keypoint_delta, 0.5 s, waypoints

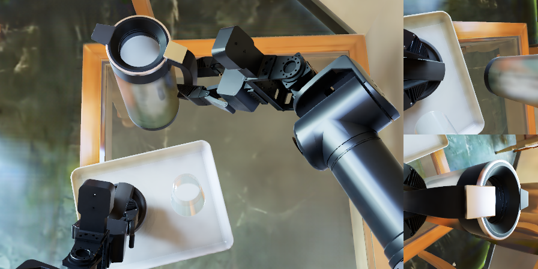R -22 894 370, -74 62 26, 33 0 94, 26. L -151 1022 178, 10 79 60, 99 0 -16, 31. Camera 1096, 0 96 29, 100 0 0

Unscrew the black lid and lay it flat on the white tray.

R500500500509500524491500475 L501510499469500505531499495
